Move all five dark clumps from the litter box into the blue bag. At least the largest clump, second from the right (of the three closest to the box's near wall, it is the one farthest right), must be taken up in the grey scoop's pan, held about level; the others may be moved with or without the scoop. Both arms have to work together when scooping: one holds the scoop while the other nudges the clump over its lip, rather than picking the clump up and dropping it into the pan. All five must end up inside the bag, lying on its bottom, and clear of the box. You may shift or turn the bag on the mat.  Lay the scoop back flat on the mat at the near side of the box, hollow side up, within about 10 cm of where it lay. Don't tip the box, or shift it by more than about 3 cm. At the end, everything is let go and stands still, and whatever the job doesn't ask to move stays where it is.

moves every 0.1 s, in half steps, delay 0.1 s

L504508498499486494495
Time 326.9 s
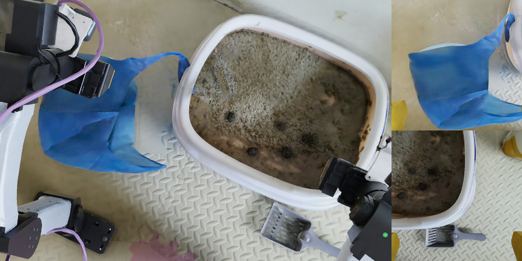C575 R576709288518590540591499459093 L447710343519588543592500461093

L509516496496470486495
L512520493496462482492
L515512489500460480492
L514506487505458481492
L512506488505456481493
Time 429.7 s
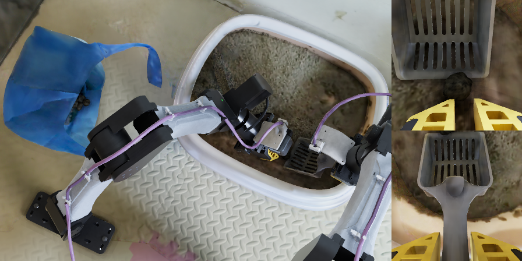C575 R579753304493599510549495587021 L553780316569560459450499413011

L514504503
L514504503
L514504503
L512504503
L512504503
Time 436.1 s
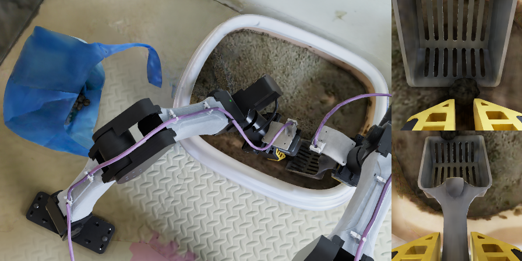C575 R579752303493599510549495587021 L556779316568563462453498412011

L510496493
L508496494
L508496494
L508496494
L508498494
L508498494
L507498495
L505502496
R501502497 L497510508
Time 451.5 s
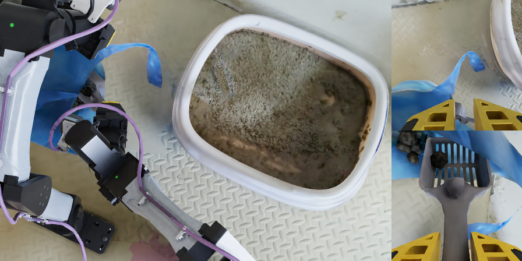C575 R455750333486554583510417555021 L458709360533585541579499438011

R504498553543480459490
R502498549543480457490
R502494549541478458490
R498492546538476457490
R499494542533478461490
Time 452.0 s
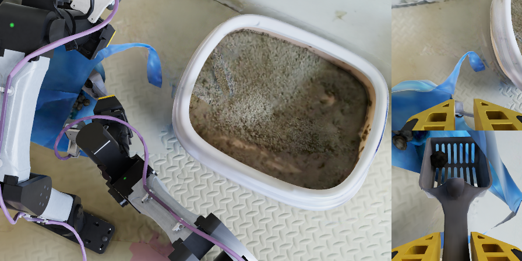C575 R455751338482543589483410540021 L458709360533585541579499438011

R500500539530480465490
R498504531523488477490
R500506526518494486490
R501506522512500493490
R503506521511504495490
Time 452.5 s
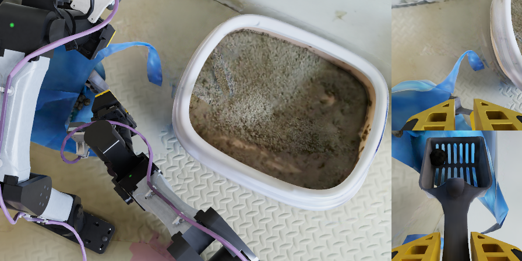C575 R454750340477537590464411527021 L458709360533585541579499438011

R505506522510506498490
R505506522508506499490
R506504519507506501490
R506494515507506501490
R505486511508506503490
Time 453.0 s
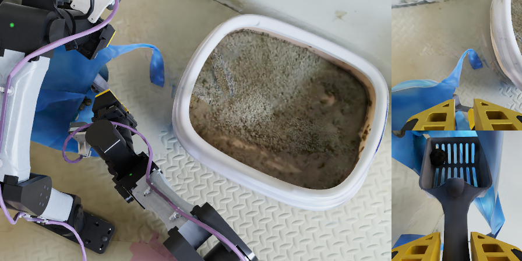C575 R454753342477535591462411525021 L458709360533585541579499438011

R505488507505504502490
R504488505
R503492503
R501494502
R501496502
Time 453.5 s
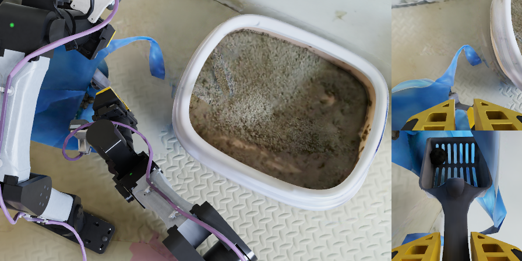C575 R455752343478533592463410524021 L458709360533585541579499438011

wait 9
R497500508497492488490
R495502518497482477490
R492500526498476470490
R491504524500474470490
R485512515500474470490
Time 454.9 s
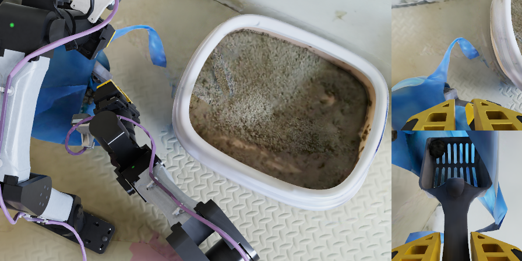C575 R456748347476533591455413519021 L458709360533585541579499438011

R485520505498478475490
R486526504496480476490
R489530505496482476490
R491524508499482477490
R488518507497482479490
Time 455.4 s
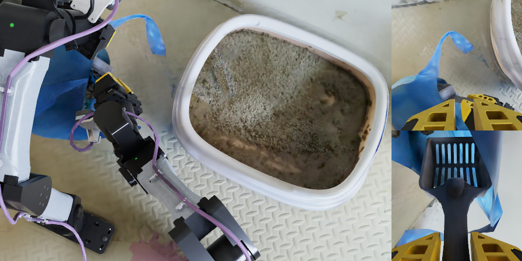C575 R456748350472533590446417514021 L458709360533585541579499438011

R488516503497484484490
R488518499497488488490
R489520496496490491490
R489520496494492492490
R489520496494492492490
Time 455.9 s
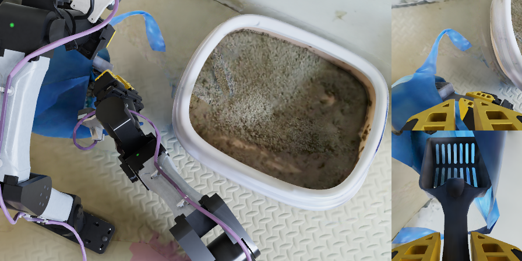C575 R455748351470533590441420510021 L458709360533585541579499438011

R491520495495494493490
R493522494493496494490
R493516494495496498490
R495510493
R496510495
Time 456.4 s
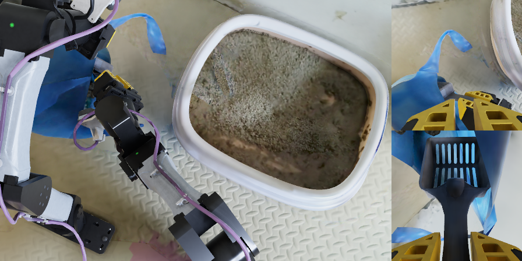C575 R455749351470535589439421510021 L458709360533585541579499438011

R498508496
R498508496
R499506498
R499506498
R499506498
R499504498
R501504497
R502504499
R502504499
R502504499
R502504499
R502504499
R502504499
hold
R510510498490510507490
R519516498480518513490
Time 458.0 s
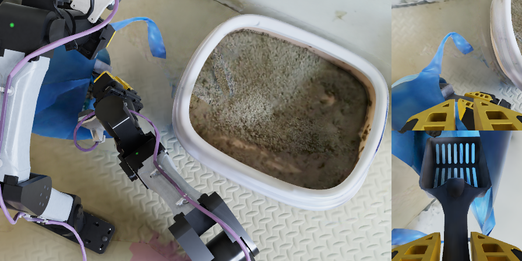C575 R455750351469536588439421511021 L458709360533585541579499438011

R523514499473524518490
R527508501472528521490
R530508500472528521490
R534506498473530523490
R538504497475530522490
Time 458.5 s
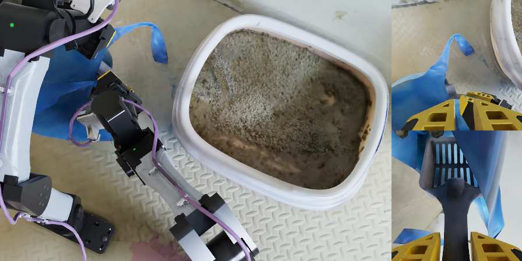C575 R457752351475546585452418530021 L458709360533585541579499438011

R540500498477532523490
R544498496477532523490
R550496495477534523490
R553492492477534523490
R556492489477534521490
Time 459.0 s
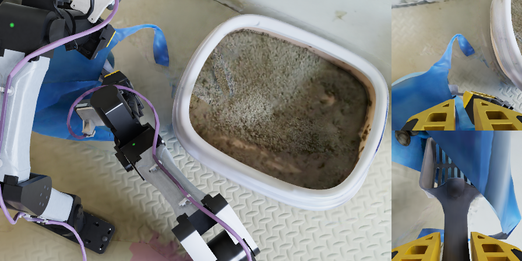C575 R459753350479553582469417546021 L458709360533585541579499438011

R559488485477534521490
R559482481477532521490
R559478476479532522490
R556474473480532524490
R551474471481530526490
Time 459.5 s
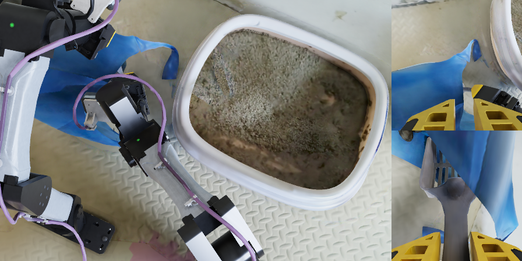C575 R465754348485562577491422562021 L458709360533585541579499438011

R548470470482530528490
R547466468484530529490
R548464466485530531490
R550464465488530532490
R552466464488530532490
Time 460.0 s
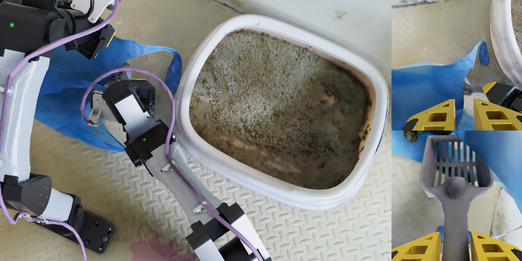C575 R469754344486568572511429570021 L458709360533585541579499438011

R554466463489532531490
R552460464492534532490
R549454461494532535490
R544450461496532537490
R541448458495528539490
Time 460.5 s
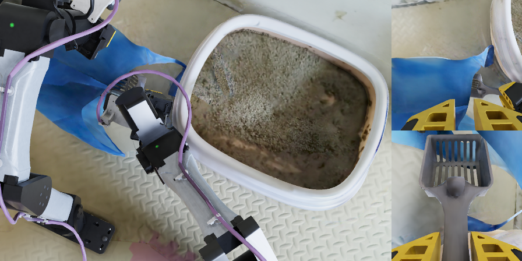C575 R477754337487575565534442574021 L458709360533585541579499438011

R535446454496526541490
R521444447496514541490
R509442440498506540490
R495438434502496540490
R487430429507492541490
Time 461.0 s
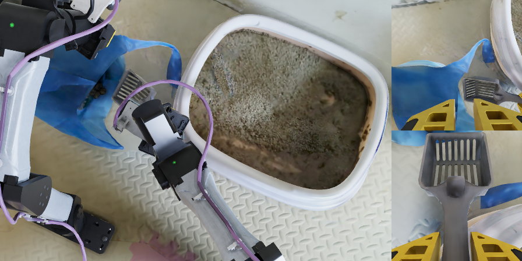C575 R481750328480576561550454574021 L458709360533585541579499438011

R495430424509490540490
R502432420509488540490
R503438437509490535490
R508444438511490535490
R520454437510492533490
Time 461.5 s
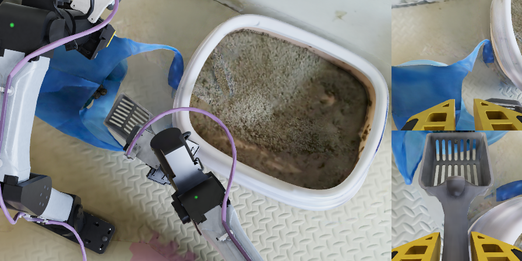C575 R483745312464574557552465578021 L458709360533585541579499438011

R524462444510494528490
R524460446511494530490
R526466440508492529490
R526474445508494527490
R526478440505492526490
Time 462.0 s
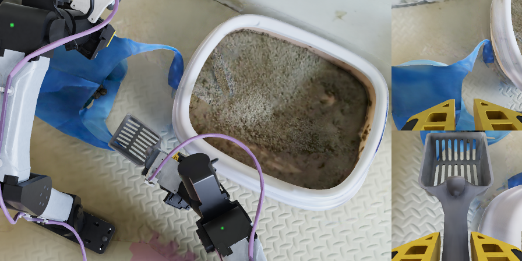C575 R489744300454570555554473580021 L458709360533585541579499438011

R528488435505492526490
R526494440503492523490
R528500435503490521490
R528504435503488521490
R526508440504488518490
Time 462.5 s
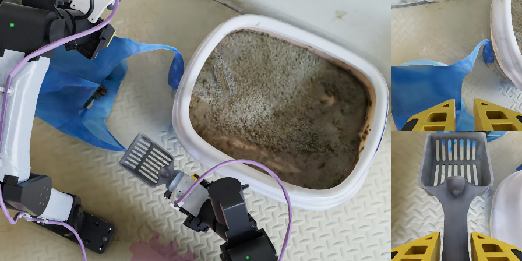C575 R497745289445565553556481581021 L458709360533585541579499438011

R527514436504486518490
R528518433505482517490
R523516442506484515490
R525522441506484515490
R529528441506482515490
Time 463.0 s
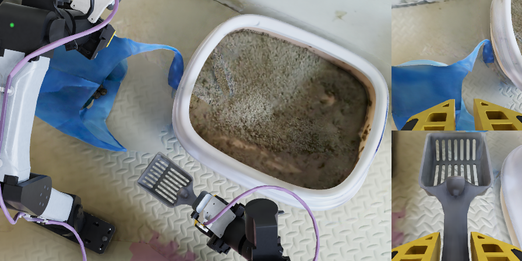C575 R506751279439561551557490581021 L458709360533585541579499438011

R525524452507486512490
R520522456509484511490
R517522460513482510490
R529530466510490509490
R527536466506490508490
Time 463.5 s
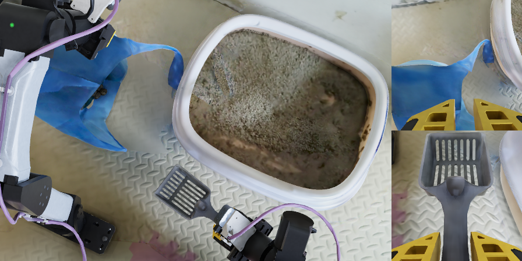C575 R516756274439559552561493579021 L458709360533585541579499438011

R517530469507488506490
R514522472509488505490
R513516479511490506490
R514512483511492506490
R513512490508496508490
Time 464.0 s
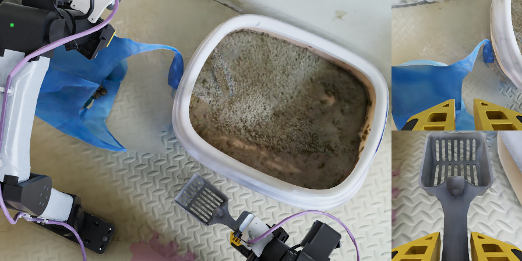C575 R524764271438560551562498578021 L458709360533585541579499438011

R515508494506500508490
R512514503511500504490
R514518511513498501490
R507512512516496497490
R504514514516498497490
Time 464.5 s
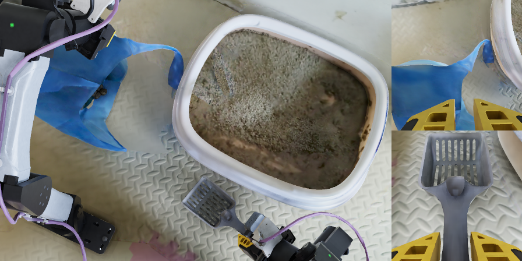C575 R528769271436559549562504578021 L458709360533585541579499438011

R501516513514500498490
R497516508512502501490
R493514505508500503490
R491512504509500505490
R490510502507500506490
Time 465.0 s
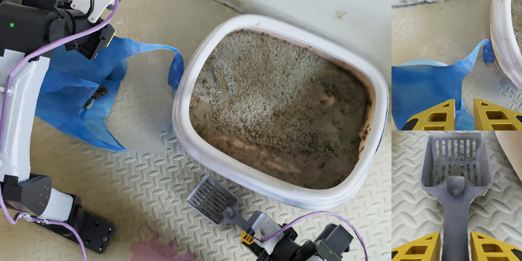C575 R530774273437559550562499578021 L458709360533585541579499438011

R487510499505502507490
R484508498505502507490
R483506496504502509490
R485502496503500507490
R487500495504500505490
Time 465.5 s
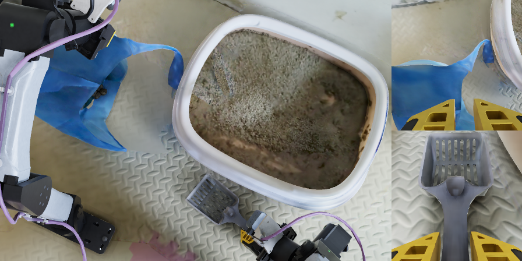C575 R530776273436558551563500578021 L458709360533585541579499438011

R487498495
R486498493
R486498493
R489498494
R491498495
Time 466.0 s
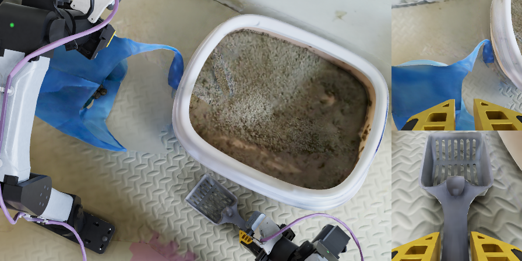C575 R530777273436557552563500578021 L458709360533585541579499438011

R495496498
hold
hold
hold
hold
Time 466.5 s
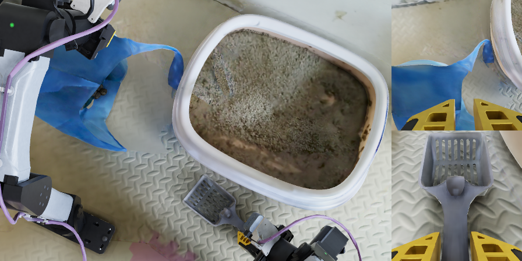C575 R529777272436557552562499578021 L458709360533585541579499438011

R500498500499500503527
R500498500499500503527
R500498500499500503523
hold
hold
hold
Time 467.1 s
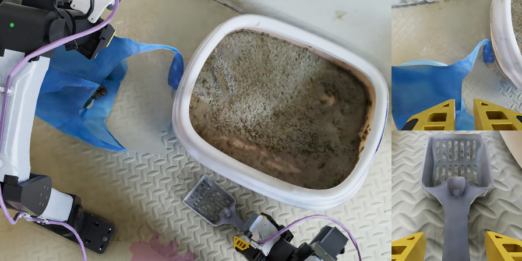C575 R529776272436557552562500578047 L458709360533585541579499438011

R497486497497500503500
R493474494497500503500
R495462493
R497456497498500501500
R503446501502500499500
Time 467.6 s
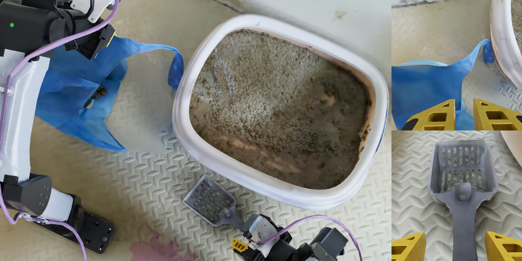C575 R527773271434556551562503578047 L458709360533585541579499438011

R503440503503500497500
R499450503498504495500
R489464500489508496500
R483484505483510490500
R485498511480514485500
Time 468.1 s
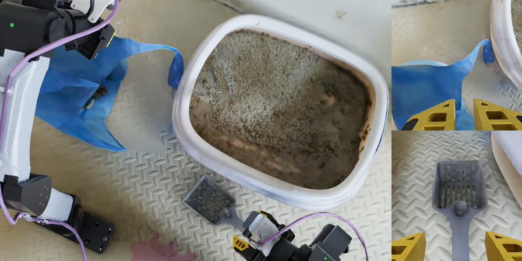C575 R526764272436557551562499578047 L458709360533585541579499438011

R488506518481516476500
R496514526483522470500
R496518530484524468500
R496520535485528465500
R494516542488530462500
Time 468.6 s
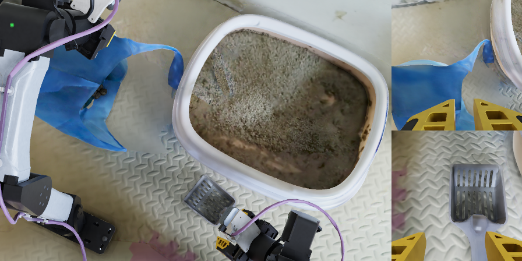C575 R518763271443570543559500580047 L458709360533585541579499438011

R492510547491530458500
R489502555494530457500
R485488565501530458500
R482478573507528462500
R480476574513526466500
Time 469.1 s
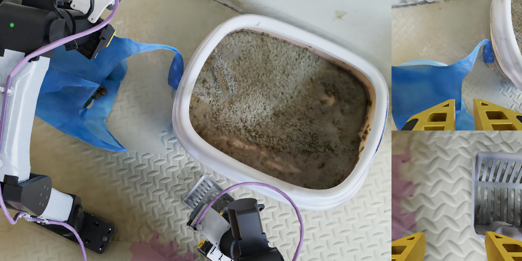C575 R509768270461588527557500582047 L458709360533585541579499438011

R475474572516522471500
R469472568516516476500
R474486570520516485500
R481498572525516491500
R493514564525514498500
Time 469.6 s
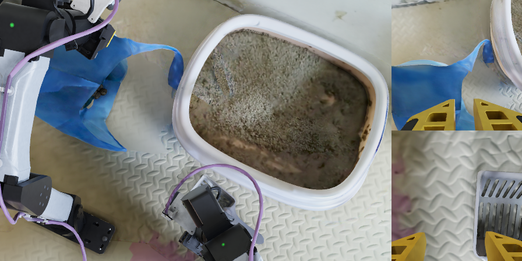C575 R502770274478595521557495582047 L458709360533585541579499438011

R493518560526512500500
R498522551525510502500
R500514546522510501500
R501510543522510499500
R501506543520508500500
